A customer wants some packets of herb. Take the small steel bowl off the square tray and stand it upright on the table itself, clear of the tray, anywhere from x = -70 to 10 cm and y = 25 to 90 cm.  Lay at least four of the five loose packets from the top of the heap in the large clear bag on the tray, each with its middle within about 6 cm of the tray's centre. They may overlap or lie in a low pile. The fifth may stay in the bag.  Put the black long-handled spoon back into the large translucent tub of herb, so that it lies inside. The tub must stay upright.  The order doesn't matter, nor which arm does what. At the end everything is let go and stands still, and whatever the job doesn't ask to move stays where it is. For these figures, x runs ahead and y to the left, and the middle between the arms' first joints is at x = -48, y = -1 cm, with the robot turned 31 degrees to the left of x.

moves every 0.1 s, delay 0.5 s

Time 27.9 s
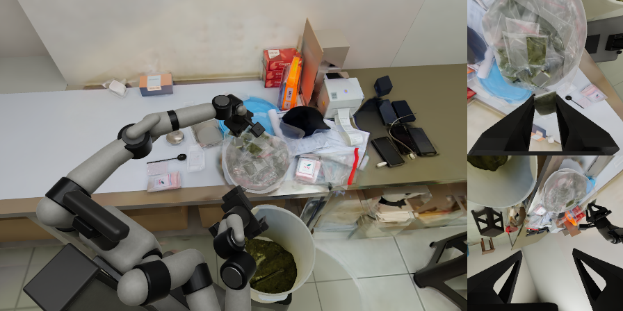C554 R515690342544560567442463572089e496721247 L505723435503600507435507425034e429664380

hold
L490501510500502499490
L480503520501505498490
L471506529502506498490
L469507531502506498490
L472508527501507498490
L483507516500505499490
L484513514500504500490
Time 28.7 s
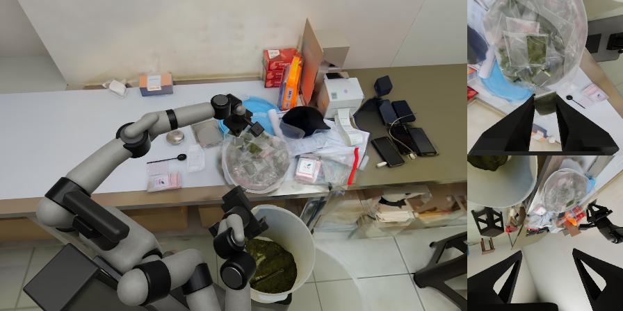C554 R515690342544560567442463572089e496721247 L503723437505600508432509427034e426664382

L483520516501506499490
L478526519501507499490
L479519518501504500490
L483520515501504500490
L486524513501505499490
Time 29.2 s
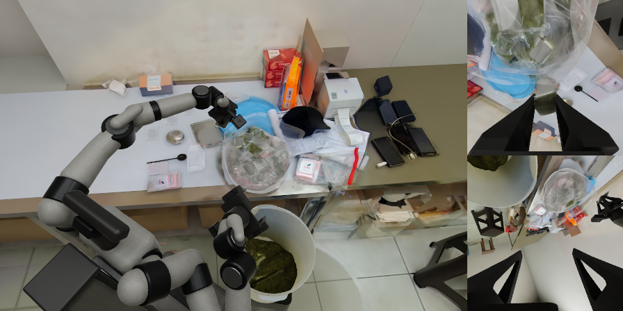C554 R515690342544560567442463572089e496721247 L491725449508599511427513433034e415664389

L483532514500506499490
L484526513500503500490
L486525512500503500490
L488527512501505499490
L485534513501505499490
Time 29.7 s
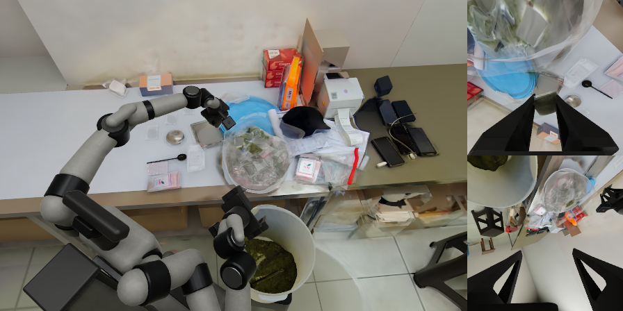C554 R515690342544560567442463572089e496721247 L484735457512599512421517441034e410668393

L487526510
L489524509500503500490
L490526510501505499490
L487534512500504499490
L492528505499503499490
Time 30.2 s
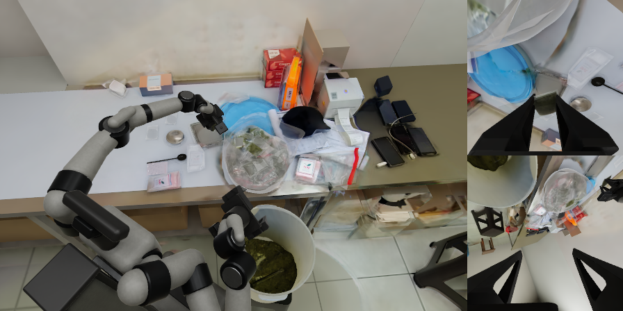C554 R515690342544560567442463572089e496721247 L477749464514598513418519447033e408674396

L494527505500504499490
L495527507500506498490
L491530508500504499490
L492532503
L499527499499503499490
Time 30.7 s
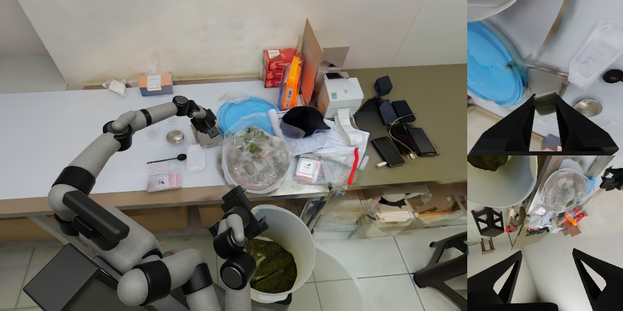C554 R515690342544560567442463572089e496721247 L469762470514598514416519449033e408682398

L504524496499504499490
L502524496
L501523495
L502520495
L503510496499501500515
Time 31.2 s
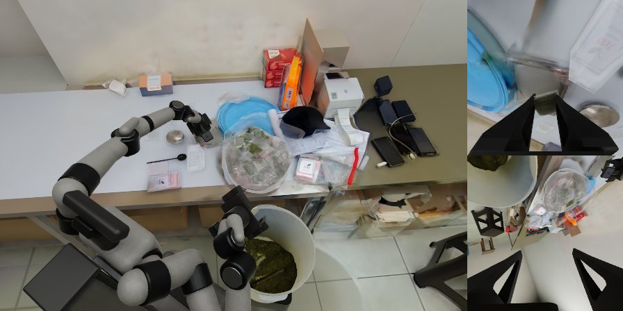C554 R515690342544560567442463572089e496721247 L465773475517597515414522454033e411691399

L501505496499500500515
L500502497499500500512
hold
hold
L502500499
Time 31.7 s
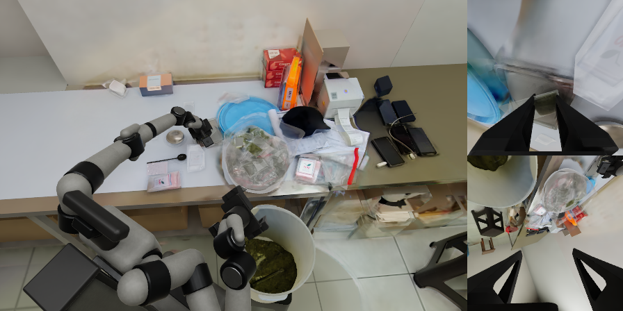C554 R515690342544560567442463572089e496721247 L466781475518597515413523456035e411696401

hold
L501488498
L502475497499499500500
L511460496499493497532
L521454492498488494532
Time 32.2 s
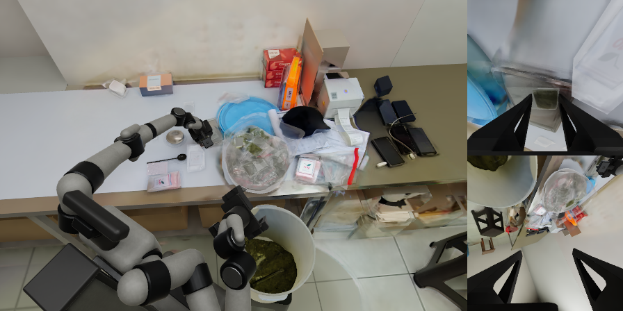C554 R515690342544560567442463572089e496721247 L465782475518597514413522456046e412696400

L524456488497483493520e482467498
L522459486497483493500e478468501
L512463490496482495500
L508466492496481495500
L512466487495482495500
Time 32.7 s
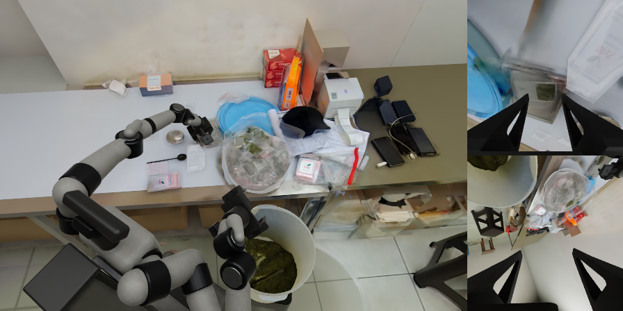C554 R515690342544560567442463572089e496721247 L467772472519597512419522446074e412688398

L517466485495483495500
L517466486496482494500
L518467486496482493500
L521467484496483493500
L521468486496482494500
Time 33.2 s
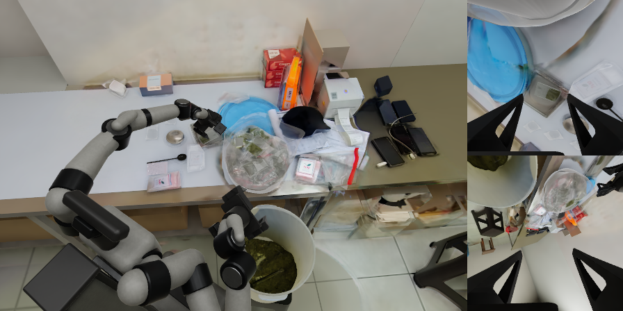C554 R515690342544560567442463572089e496721247 L478754464527596511442525423077e407675396

L523471483496482494500
L527474479496484493500
L527477478495484493500
L525480479495483494500
L530481476495484493500
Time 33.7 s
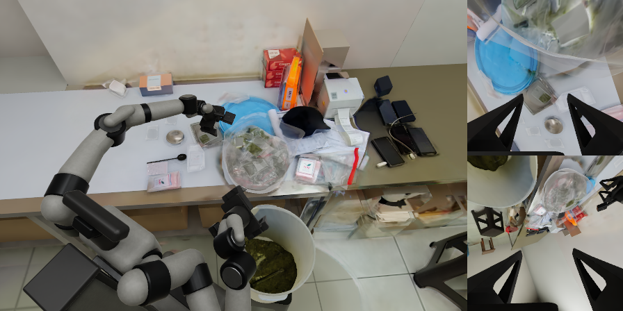C554 R515690342544560567442463572089e496721247 L485738458532594514474523406077e407667393

L535481472495485492500
L534486472495484493500
L527493477495483495500
L525499477495483495500
L525501476495485495500e516511498
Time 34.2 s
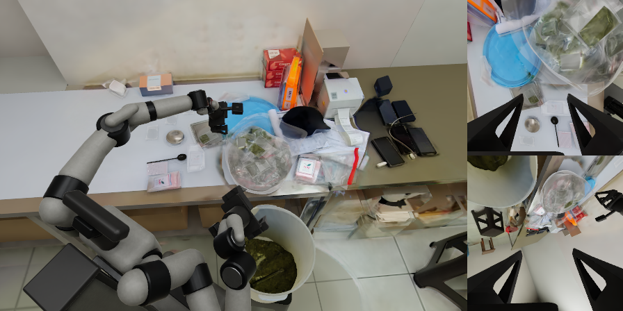C554 R515690342544560567442463572089e496721247 L495728450537591518508516402077e413665390

L518501482496490497500
L514501487497492497500
L512501489497492497500
L514499489497493497500e513497488
L513499490498494497500e513494485
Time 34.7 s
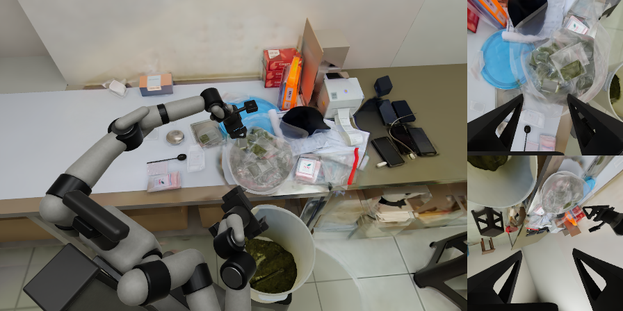C554 R515690342544560567442463572089e496721247 L510722437542588523537507407077e422666387

L510497493500496498500
L509496494500497498500
L507498495499497498500
L507499495499496498500e509495487
L508499494499496498500e512494484
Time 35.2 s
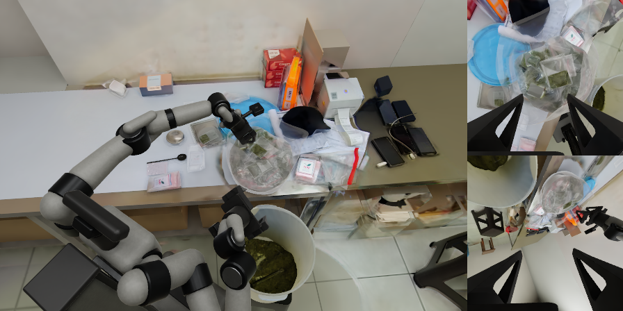C554 R515690342544560567442463572089e496721247 L515723433542588524549500413077e427668385

L509496493
L508495493
L503500498
hold
hold
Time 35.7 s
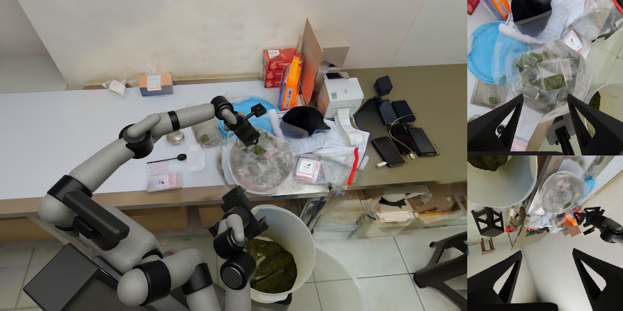C554 R515690342544560567442463572089e496721247 L517723431541587526556499417077e430666381

L502501498
L502501498
hold
L507513499501499499489
L512524499502499497489
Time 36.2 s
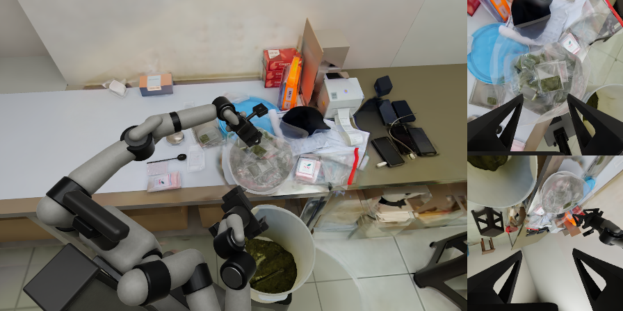C554 R515690342544560567442463572089e496721247 L519721430542587526555498417077e431666379

L513533498502500497493
L511530500502500498500e509513495
L510523500502500498500e511510491
L511516497
L509513497500500498500
L505513499
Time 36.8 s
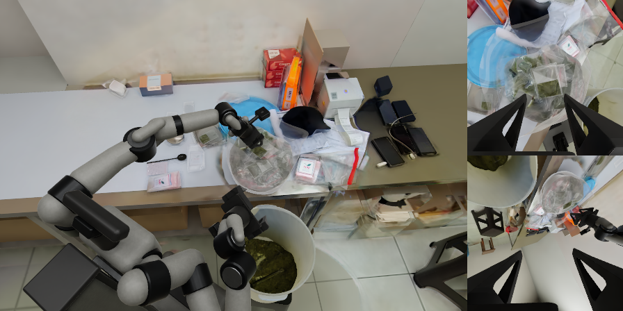C554 R515690342544560567442463572089e496721247 L524729429546584527555497417065e433669379

L502509501
L500507501501500500500
L500507501
L499508501
L498508503
